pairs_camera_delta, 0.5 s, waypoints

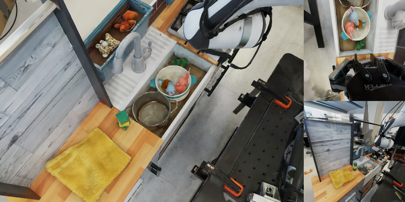R 138 -183 916, -21 27 94, -80 -60 0, 49. Camera 948, 0 -36 -93

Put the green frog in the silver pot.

position x=-7 y=+33 z=+65 rotation rx=+8.3 ry=+3.9 rz=+0.6 grip=+1
